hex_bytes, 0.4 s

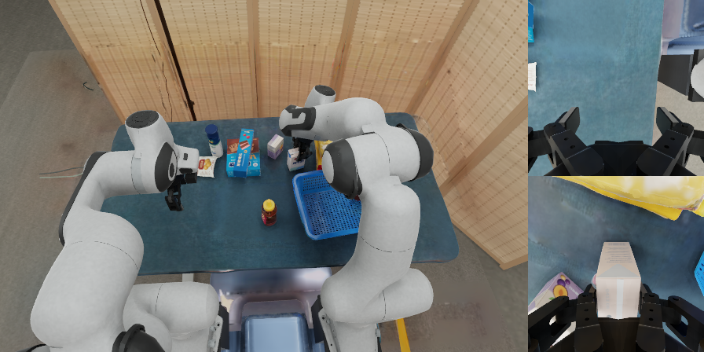R 110 1030 721, -21 98 -7, 30 -1 -95, 37. L -270 822 429, 1 100 -5, 5 -5 -100, 85. Camera 1122, -2 86 51, 100 2 0

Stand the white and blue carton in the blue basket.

7348234D07F98077F2FFA800800800800800800000
